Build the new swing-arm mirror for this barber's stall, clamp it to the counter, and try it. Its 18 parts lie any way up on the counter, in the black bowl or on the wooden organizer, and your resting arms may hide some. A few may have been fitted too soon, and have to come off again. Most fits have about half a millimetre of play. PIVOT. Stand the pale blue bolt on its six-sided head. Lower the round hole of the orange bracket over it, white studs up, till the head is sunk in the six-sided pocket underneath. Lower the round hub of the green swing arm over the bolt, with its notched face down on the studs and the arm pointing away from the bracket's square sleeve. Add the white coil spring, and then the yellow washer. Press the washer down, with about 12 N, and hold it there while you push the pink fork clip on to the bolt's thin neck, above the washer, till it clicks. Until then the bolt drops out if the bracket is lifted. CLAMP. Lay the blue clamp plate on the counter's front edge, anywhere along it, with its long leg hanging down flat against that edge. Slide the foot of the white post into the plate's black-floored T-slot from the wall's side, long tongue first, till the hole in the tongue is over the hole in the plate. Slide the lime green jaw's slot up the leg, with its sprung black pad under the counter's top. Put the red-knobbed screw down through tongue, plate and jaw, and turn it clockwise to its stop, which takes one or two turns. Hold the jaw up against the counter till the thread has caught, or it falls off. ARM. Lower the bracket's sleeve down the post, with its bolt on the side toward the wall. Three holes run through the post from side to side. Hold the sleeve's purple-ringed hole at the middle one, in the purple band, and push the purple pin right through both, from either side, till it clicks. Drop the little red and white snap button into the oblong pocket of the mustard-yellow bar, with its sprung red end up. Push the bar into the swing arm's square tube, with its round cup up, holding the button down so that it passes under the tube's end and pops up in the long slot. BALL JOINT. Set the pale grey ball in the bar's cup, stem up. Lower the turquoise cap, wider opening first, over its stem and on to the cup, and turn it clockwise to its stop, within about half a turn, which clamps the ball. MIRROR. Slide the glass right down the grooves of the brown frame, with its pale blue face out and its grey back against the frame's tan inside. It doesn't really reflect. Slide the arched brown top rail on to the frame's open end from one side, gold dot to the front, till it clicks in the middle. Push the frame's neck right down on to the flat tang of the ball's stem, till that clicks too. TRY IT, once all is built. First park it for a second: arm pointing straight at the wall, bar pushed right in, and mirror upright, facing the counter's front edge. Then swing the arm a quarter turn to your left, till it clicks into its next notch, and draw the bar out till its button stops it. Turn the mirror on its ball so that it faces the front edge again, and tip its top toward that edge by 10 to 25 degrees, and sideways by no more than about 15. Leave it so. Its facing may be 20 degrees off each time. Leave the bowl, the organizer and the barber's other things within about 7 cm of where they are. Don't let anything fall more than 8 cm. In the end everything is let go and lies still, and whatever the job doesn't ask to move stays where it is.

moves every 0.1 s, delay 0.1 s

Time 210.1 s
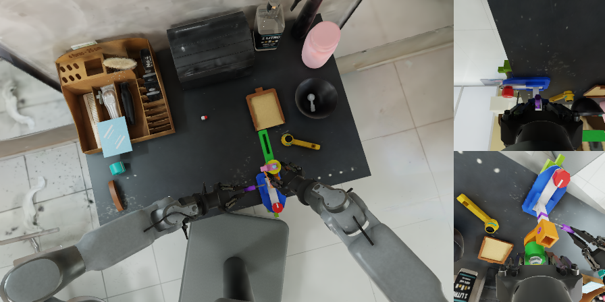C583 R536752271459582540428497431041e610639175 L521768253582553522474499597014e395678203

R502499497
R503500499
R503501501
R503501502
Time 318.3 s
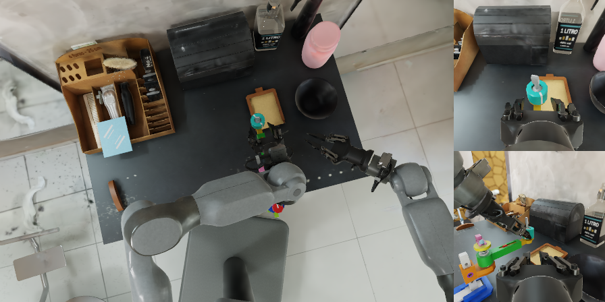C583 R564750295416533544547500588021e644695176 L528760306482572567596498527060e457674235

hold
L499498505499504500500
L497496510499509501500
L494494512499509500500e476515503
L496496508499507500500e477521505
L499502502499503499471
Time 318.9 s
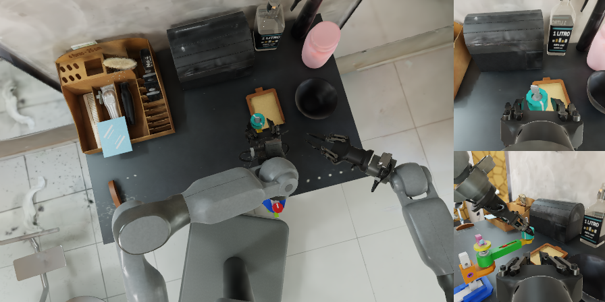C583 R564750295416533544547500588021e644695176 L526758310490573567599499516060e451676235

L502502499500501500471
L502501499500501500480
L501501499500500500486
L501501499499500500486
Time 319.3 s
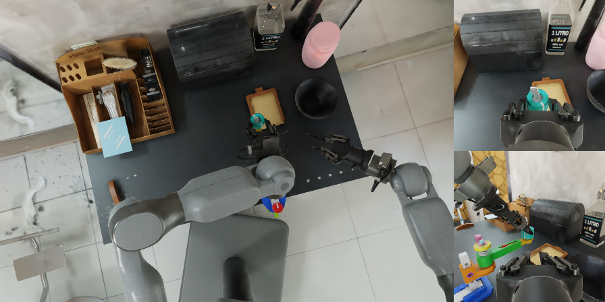C583 R564750295416533544547500588021e644695176 L527758310491573567599499515045e449678235

L501501499499500500486
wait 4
L499501500500500502490
L499503500500501504490
L499504501500502503490e499511503
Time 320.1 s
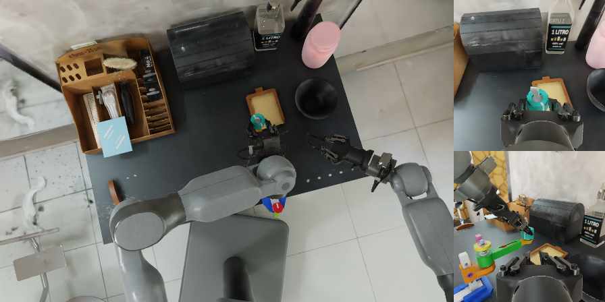C583 R564750295416533544547500588021e644695176 L527759310489573567599501514045e449679236

L498503501e494514503
L499503500500507499490
L500502500500514500490
L498502499500516500490
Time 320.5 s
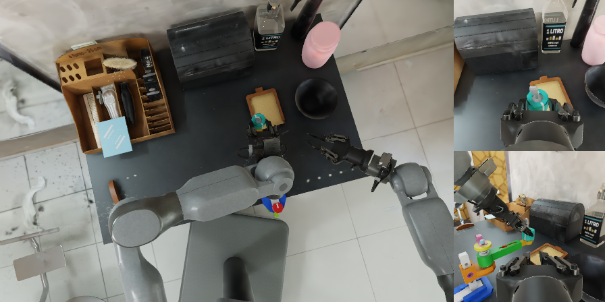C583 R564750295416533544547500588021e644695176 L527759310497573568600502503045e445682236

L499502498500517500490
L498502498500518500490e470505493
L498502498500518500490e471506493
L499502497500517499490
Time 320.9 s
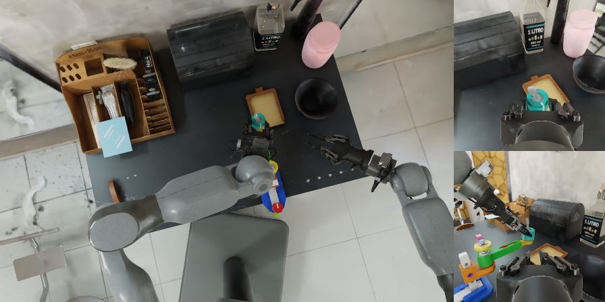C583 R564750295416533544547500588021e644695176 L528759310515573567597501477045e434683233

L500502496500517499490
L499502495500518500490
L499502495500518500490
L499502495500517500490
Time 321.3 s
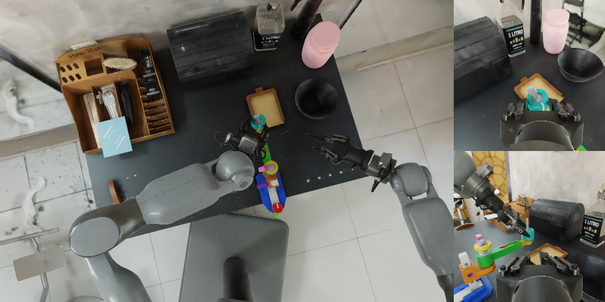C583 R564750295416533544547500588021e644695176 L528759309533572562588500453045e425683229

L499502495500517500490e490487491
L499502496500517500490e494483492
L496502498500517501490
L496503498500517501490
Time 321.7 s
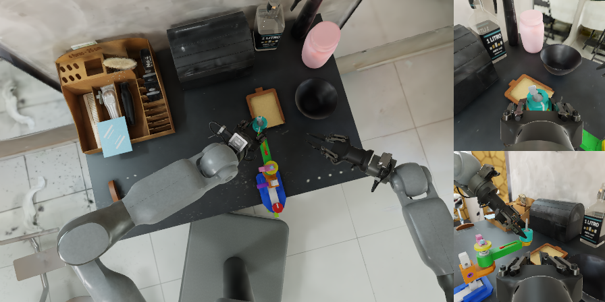C583 R564750295416533544547500588021e644695176 L530759307549571551572500431045e421680226

L496503498500516500490
L496503499499509500490e502489497
L496503500e504488498
L497502500
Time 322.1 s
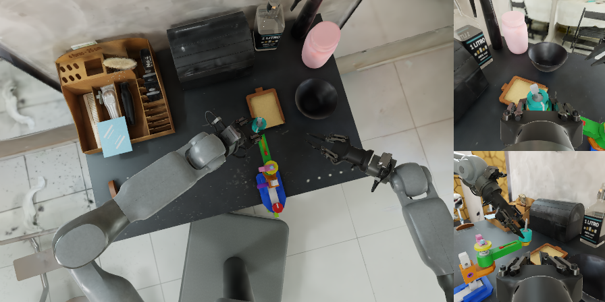C583 R564750295416533544547500588021e644695176 L529759306556571543562499421045e420678225

L498502500
L498502500
L498502500
L498502500
L499502500
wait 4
L500499500500500500517
L501499500500500500517
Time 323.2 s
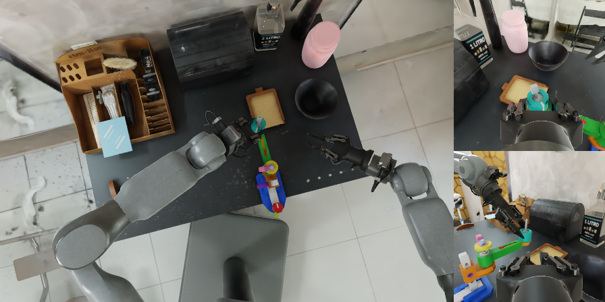C583 R564750295416533544547500588021e644695176 L529760306556571543562499421047e421677225

L501497501501485501514
L502494502501470502500e517485503
L509494493501468502500e530481507
L507493494501468503500
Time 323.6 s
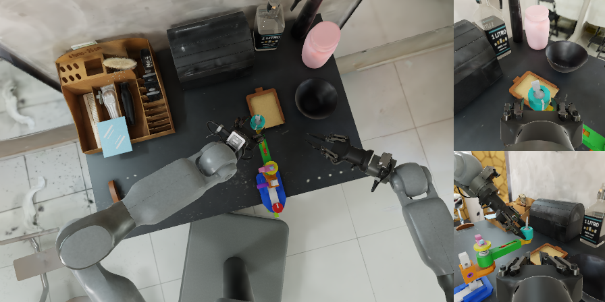C583 R564750295416533544547500588021e644695176 L527760308534573560586502449061e426674227

L505495496501482501500
L508495497501497499500
L501498501
L501498501
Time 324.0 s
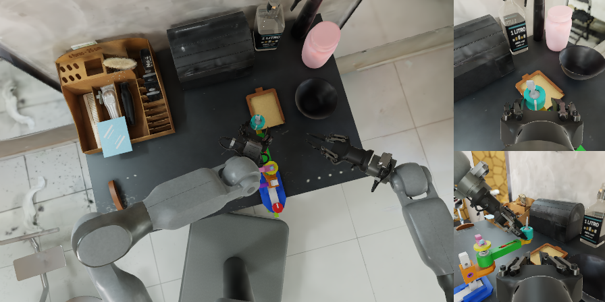C583 R564750295416533544547500588021e644695176 L528759307523573565593503463061e433672229

L502497500
L502497500
L502497500
L501498500
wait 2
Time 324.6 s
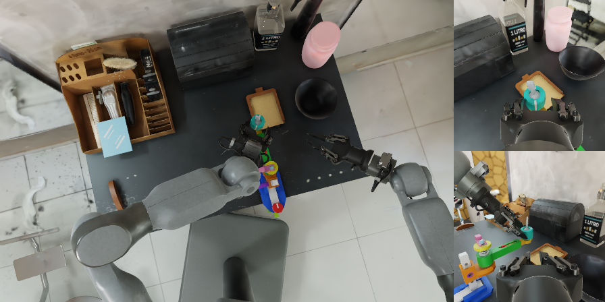C583 R564750295416533544547500588021e644695176 L528759307524572565593503463061e433672229

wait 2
L499499503500497499500
L497499505500494498500
L497500505500495498493
L498501503500496499493
L499501502500498499471
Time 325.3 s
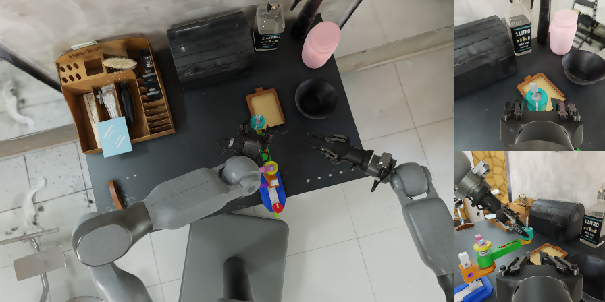C583 R564750295416533544547500588021e644695176 L527758309521572567595501469056e433672229

L501501500500500500475
L500501500500500500483
L499501500500499500487
L499501500500500500487
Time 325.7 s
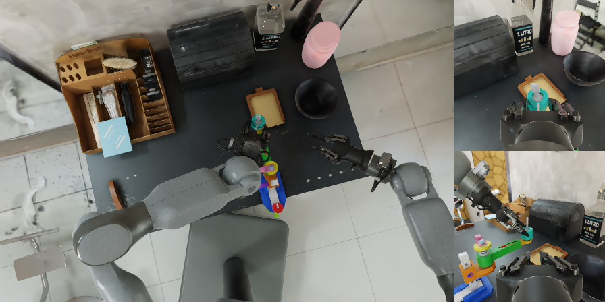C583 R564750295416533544547500588021e644695176 L527758309521571567595500469045e433673229

L500501500500500500487
hold
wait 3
L500501500500508500490
L501501500500515500490
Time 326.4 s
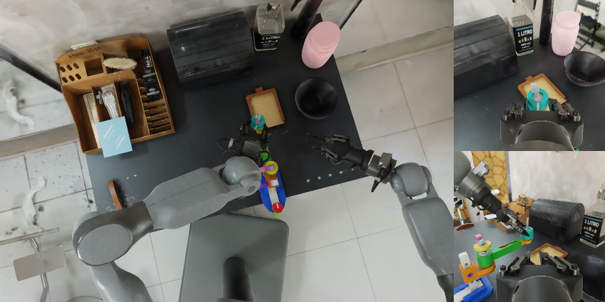C583 R564750295416533544547500588021e644695176 L529758308525571566593500464045e431673229

L496501501500516500490
L497500500500517500490
L497500501499517500490
L497500502500517500490
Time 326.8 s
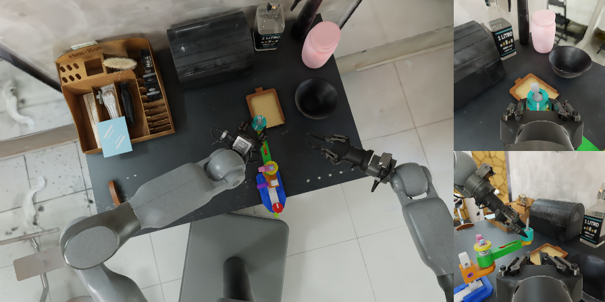C583 R564750295416533544547500588021e644695176 L529759308541571557581500441045e425673226

L496500503500517500490
L495500503500516500490e499491495
L495500503500516500490e504488497
L495499503500516501490
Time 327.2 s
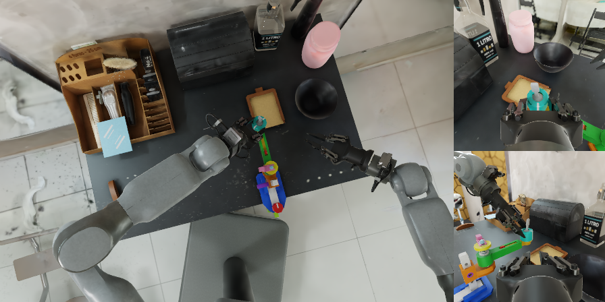C583 R564750295416533544547500588021e644695176 L529759307555571544562499422045e423673225

L496499504500516500490
L497499505501516500490
L497501505500516500490
L497500504500517500490
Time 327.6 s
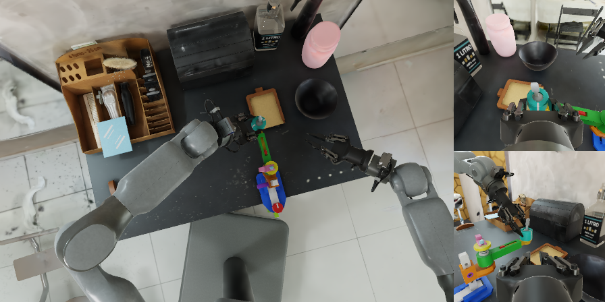C583 R564750295416533544547500588021e644695176 L529759307565571528541499409045e426673226

L496500505501517500490
L496500505500516500490
L497501505500516500490
L497501505501516500490
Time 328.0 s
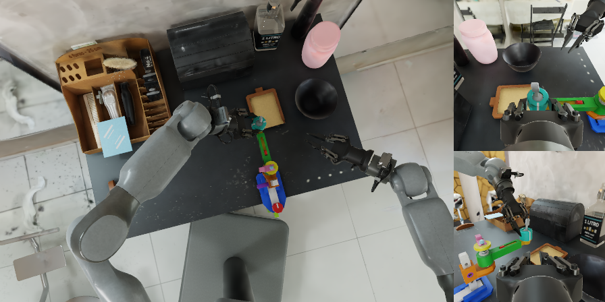C583 R564750295416533544547500588021e644695176 L530758306571570510515499401045e431675229

L500500500500500500490
L500500500500500500490
L502498494500505499490
hold
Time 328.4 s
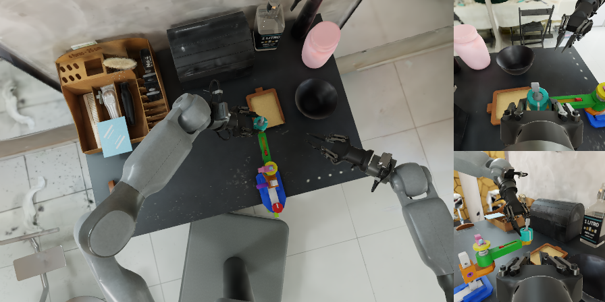C583 R564750295416533544547500588021e644695176 L531758306572569506509499400045e433676231

hold
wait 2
L495500499500497501490
L493500498500494501490
L493499497500494500490
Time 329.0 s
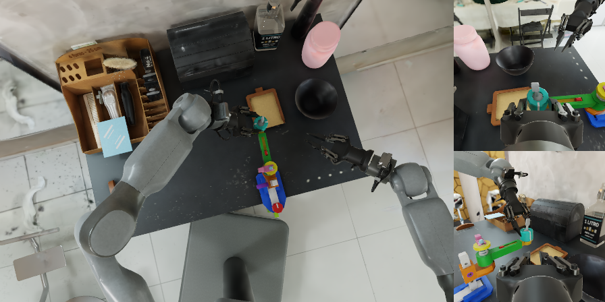C583 R564750295416533544547500588021e644695176 L529758306571570509513499401045e432676230

L495500496499495500490
L497500497
L500500497
hold
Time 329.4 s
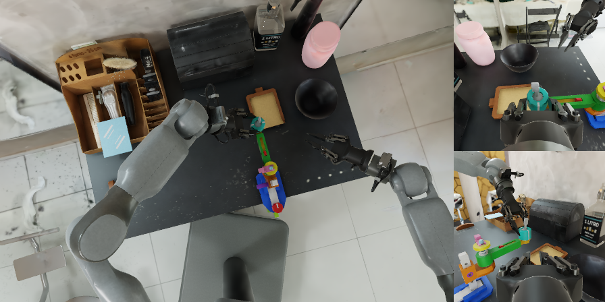C583 R564750295416533544547500588021e644695176 L528758306571570511517499402045e429675229

hold
hold
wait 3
L500499500500500500520
L500499500500500500520
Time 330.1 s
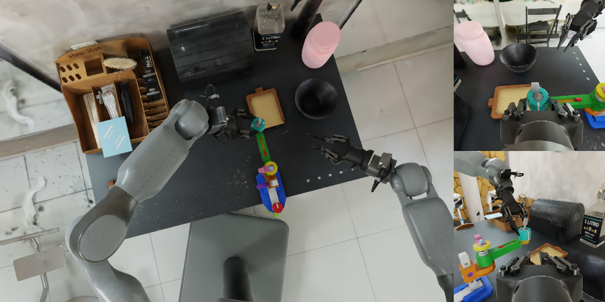C583 R564750295416533544547500588021e644695176 L528758305571570511517498402048e429675229

L500500500500500500516
hold
hold
hold
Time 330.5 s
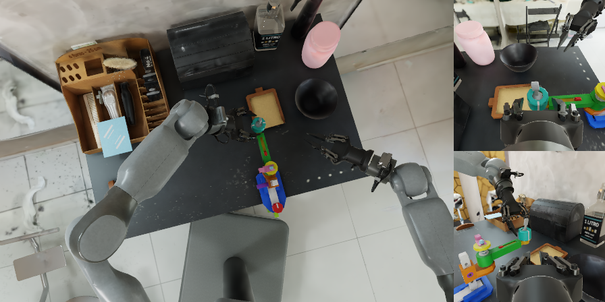C583 R564750295416533544547500588021e644695176 L528758305571570511518498402064e429674228

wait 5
L497496500
L493493499
L484484498
L477478497
L480476498501492500500
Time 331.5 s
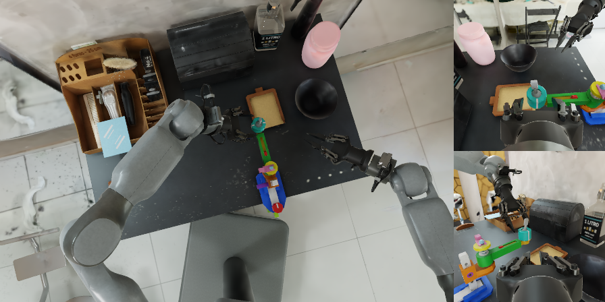C583 R564750295416533544547500588021e644695176 L522752304571570511517498402064e425672225

L487479497502484500500
L499486491501480501500
L507491490501477501500
L511494489501476501464
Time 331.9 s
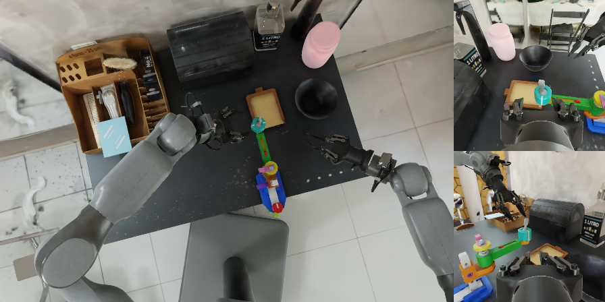C583 R564750295416533544547500588021e644695176 L519746305563570534547501412064e417667218

L510495489501477501464
L511495490501476501474e511481496
L511495491501475501492e521477499
L511495492502474502500
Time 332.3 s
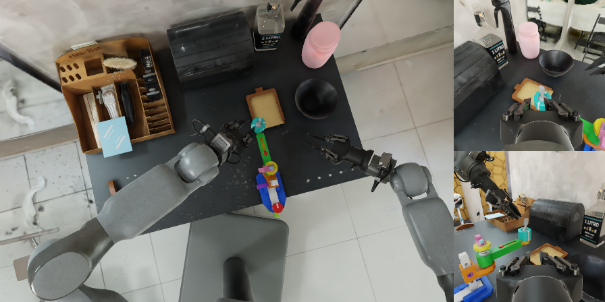C583 R564750295416533544547500588021e644695176 L522744303544570557577502437029e420662217

L511496493502472501500
L513495493502471501500
L513496494501471502500
L513497497501471501500
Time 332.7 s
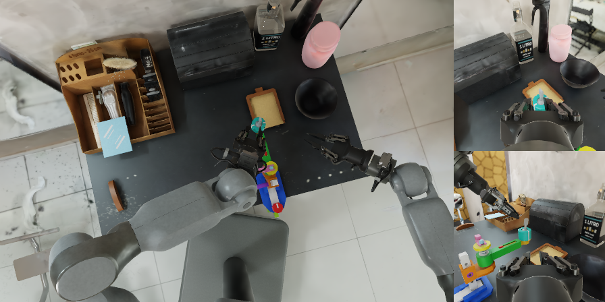C583 R564750295416533544547500588021e644695176 L525743301514569571597505476029e436657221

L512497501502469501500e552516524
L510499503502477501500e535526524
L510504502500486499500
L503501505501493499500
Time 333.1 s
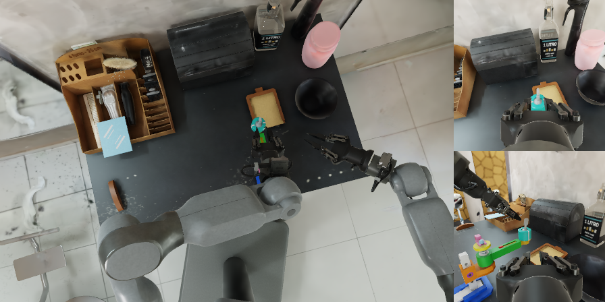C583 R564750295416533544547500588021e644695176 L528743301488567573599507510029e451661228

L502499503e502506504
Le498505503
hold
hold
